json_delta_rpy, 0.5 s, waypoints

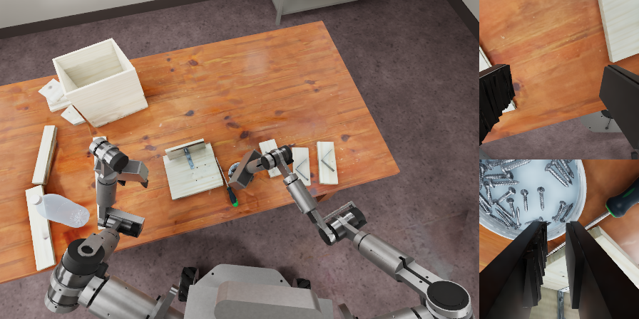R 449 101 49, 15 38 -91, -92 39 1, 15. L 343 449 157, -1 0 -100, 1 -100 0, 72. Camera 52 52 1172, 38 3 -92, 10 -100 1

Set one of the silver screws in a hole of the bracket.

{"right": {"position": {"x": 8.1, "y": -3.0, "z": -15.8}, "rotation": {"roll": -0.4, "pitch": 0.1, "yaw": -2.4}, "grip": 0.11}}
